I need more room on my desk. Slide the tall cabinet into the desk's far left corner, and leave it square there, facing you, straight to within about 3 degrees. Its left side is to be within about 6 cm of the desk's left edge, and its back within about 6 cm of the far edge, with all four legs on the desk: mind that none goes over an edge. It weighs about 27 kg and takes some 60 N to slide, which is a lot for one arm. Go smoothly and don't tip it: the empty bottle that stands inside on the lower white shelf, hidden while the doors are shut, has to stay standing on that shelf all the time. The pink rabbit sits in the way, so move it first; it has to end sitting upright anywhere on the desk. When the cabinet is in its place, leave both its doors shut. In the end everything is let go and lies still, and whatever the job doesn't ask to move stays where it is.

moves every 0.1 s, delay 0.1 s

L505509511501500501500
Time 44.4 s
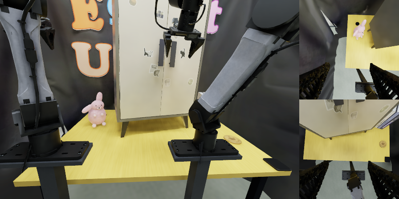C515 R526484380496588547599499511094 L380483385494587548599500512094

L510518522502500502500
L514524531503500502500
L512518534506499505500
L508513536509497507500
L507511536510497507500
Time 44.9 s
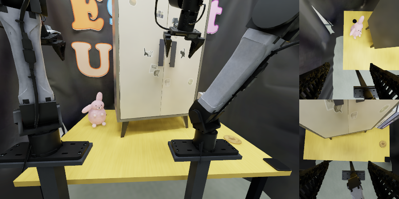C515 R526484380496588547599499511094 L386496395497589546600499508094

L507512538510497507500
L507512539510497507500
L507512539510496506500
L507512539510496506500
L506514540509496506500
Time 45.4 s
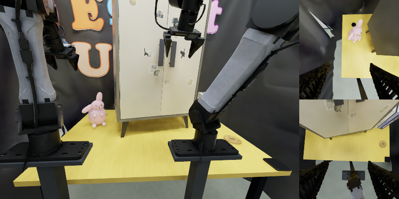C515 R526484380496588547599499511094 L392506407494586551600503508094

L506517541508497505500
L506521542508497505500
L506524542507497504500
L507524542507497504500
L507522543508497504500
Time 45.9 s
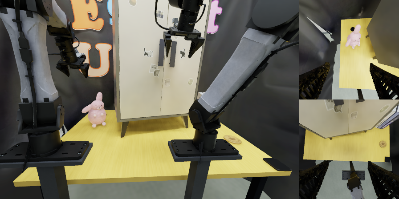C515 R526484380495588547599499511094 L398516420491583555600506507094

L508522543508497504500
L508522542508497504500
L508522542508497504500
L509523542508497504500
L509523541507497504500
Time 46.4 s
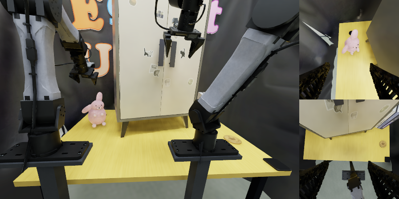C515 R526484380495588547599499511094 L403527434488580558599510507094

L509524541507497504500
L508523541507497504500
L507518541508497504500
L503507535509497504500
L500500534509497503500
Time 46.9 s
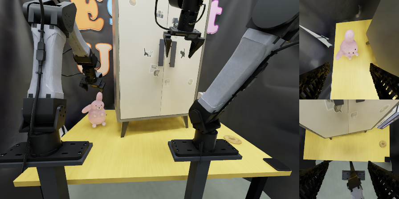C515 R526484380495588547599499511094 L408542444486580558599512507094

L498495533510497503500
L498496533509498502500
L500500528507498502500
L500499525506498501500
L500497522506498501500
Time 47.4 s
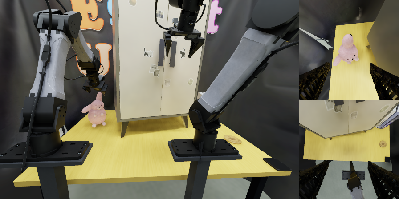C515 R526484380495588547599499511094 L408545451484578560599513508094

L500496521506498501500
L500496521506499502500
L500497521506499502500
L500497520505499502500
L500495518505499502500
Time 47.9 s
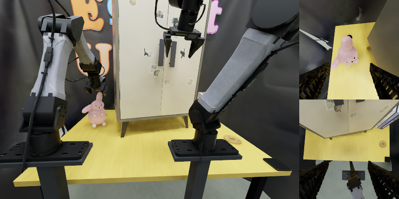C515 R526484380495588547599499511094 L408547453484578561599514508094

L500492516505499501500
L500492514505499501500
L500492514505499501500
L500492514505499501500
L500492513505499501500
L500493511504499501500
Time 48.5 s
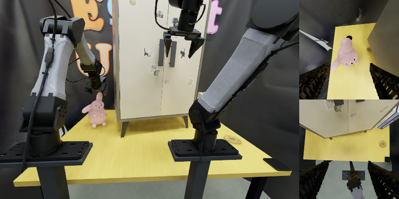C515 R526484380495588547599499511094 L408547456484576562599514509094

L500496507503499501500
L499498504
hold
hold
hold
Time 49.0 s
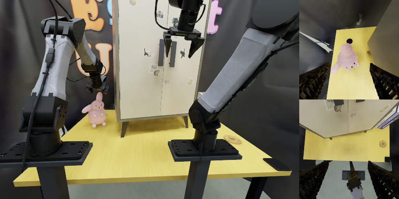C515 R526484380495588547599499511094 L408545458482574564598514510094

hold
L496511510
L493522520
L490530527499500500495
L488533526499500500495
L489526523500501500493
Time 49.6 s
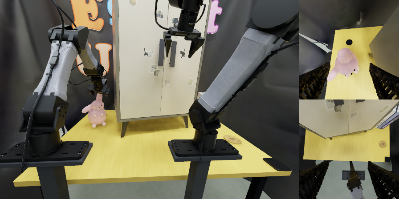C515 R526484380495588547599499511094 L407555465482575563598514510090

L488519521501501500495
L488512516501501500492
L490508513501501500494
L493505506500501500460
L495503502500502500460
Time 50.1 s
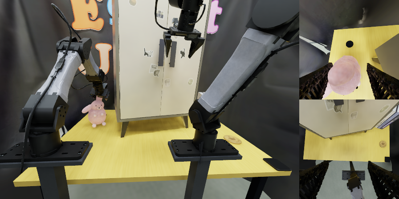C515 R526484380495588547599499511094 L404560472481574564598515512062

L496503499499502499460
L498506496498502499460
L498508494497502499465
L497512491495501500474
L497512491495501500475
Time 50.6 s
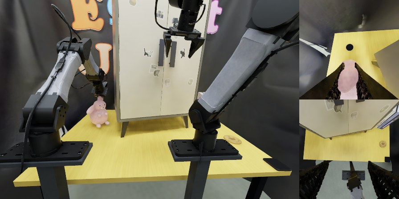C515 R526484380495588547599499511094 L404558474482572567598514511026

L497512491495501500475
L498512491495501500490
L498512491495500500490
L498511491495500500490
L498511491495500500490
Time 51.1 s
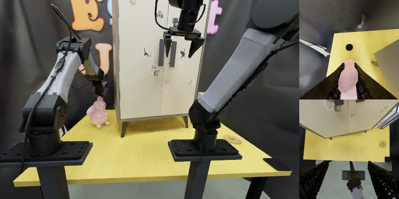C515 R526484380495588547599499511094 L404558474483572567599513510025

L498511492496500500490
L499511492496499501490
L499510492496499501490
L499510492496499501490
L499510492496499501490
L498510493496499501490
R507501523503495498500 L499493494498500500490
R514502547507491497500 L499476495500500500490
R523507568510486496500 L495472478
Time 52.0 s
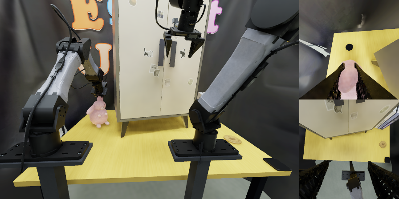C515 R529484384496588548599498510094 L404558474484572567599513510025

R523510577512478495500 L490467461
R527512580514473495500 L486470444
R530512580516471495500 L484470442504501500490
R536512575519471495494 L486472443507502501490
R539514571520471495494 L487472447509503501490
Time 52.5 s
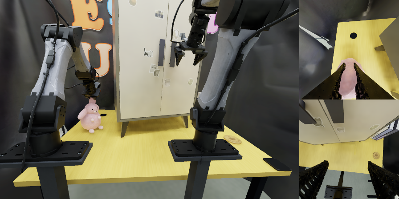C515 R546492412493584554596492526092 L397557448482578560598513512021

R542520567521472496490 L488472450510504501490
R544524564522472496493 L488473450510505501490
R545530558523472496490 L487474450510505502490
R545533555524473496493 L487474450510505502490
R544537549526473495488 L490480463510505502490
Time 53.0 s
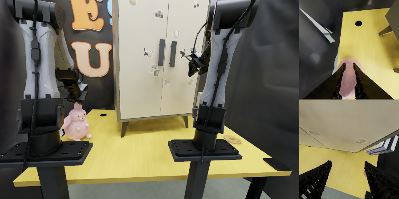C515 R567508433480574564587484546076 L390557419483578560598512513020

R543541545527473495492 L494486475510505502490
R537547541529472496488 L499492495510505503490
R532551540531472496491 L502499504508505503490
R517544533531473496495 L502499507506504503490
R506534526531475496500 L501501506504503502490
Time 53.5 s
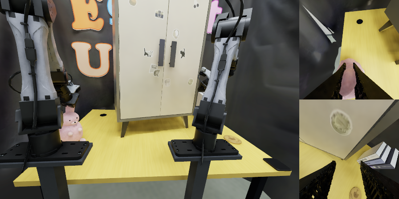C515 R585532447463557573573470561059 L388557412484574565599512511019

R498518519528478496500 L502501504503502501490
R497509515524482496500 L502502502
R497503508517488498500 L502502501501501500540
R498499504511492500500 L503502500501501500540
R499497501507495501500 L503500500501501500540
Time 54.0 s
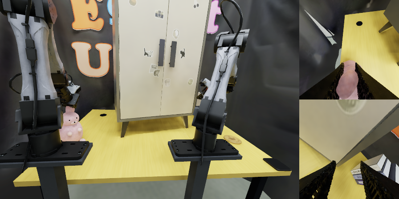C515 R585538453452542577560452564059 L389561410484576563599512510056

R499499499505496502500 L499485511506501501517
R499501499503497502500 L495476518509501503510
R499502498503497503500 L495476519509501503500
R499503498501498502500 L495477518509501503500
R499503499 L496478517509501503500
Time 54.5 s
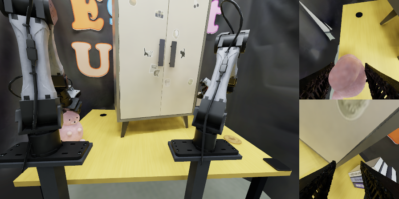C515 R585538453449539577559450564059 L389562409484577562599512510072

L497481514508500502500
L499487510506500501500
L500493506503500500500
L501498503
hold
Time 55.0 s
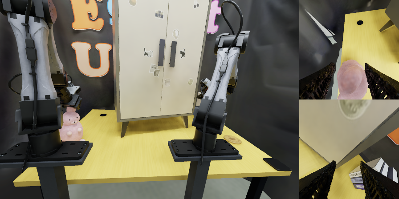C515 R584538453449538577558450564059 L388558412482573567598514511072

hold
L502501500
hold
hold
hold
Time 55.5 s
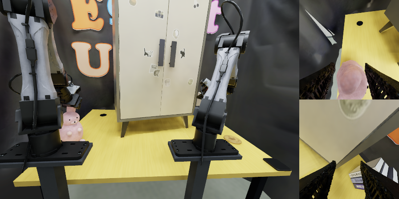C515 R584538453449538577558450564059 L388558413483572567599513511072

hold
hold
hold
hold
hold
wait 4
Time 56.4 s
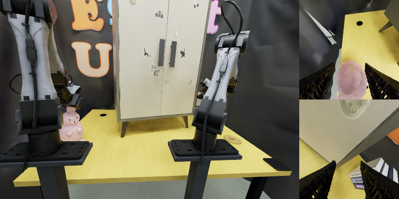C515 R584538453449538577559450564059 L388558413483572567599513511072

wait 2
L502486492
L503470485
L506449475
L508441467
L530451474497503496500
L550463484497504494500
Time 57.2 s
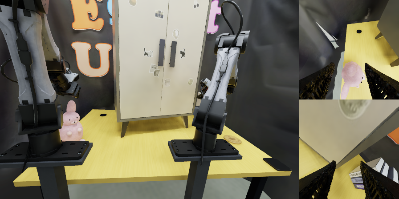C515 R584538453449538577559450564059 L390533409480565573598517512072

L569475487497506492500
L572477486498504492500
L565472482501500493500
L559468481503498494500
L558469480504497495494
